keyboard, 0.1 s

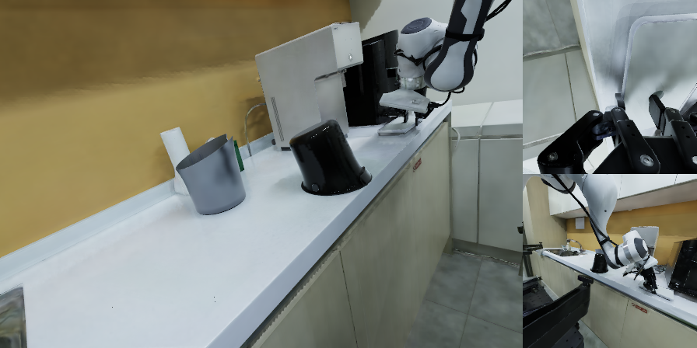R 481 244 918, 21 83 52, -63 -28 72, 32. Camera 656, -8 31 95, 97 25 0

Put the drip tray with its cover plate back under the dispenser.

> a8 r2 s2 x32
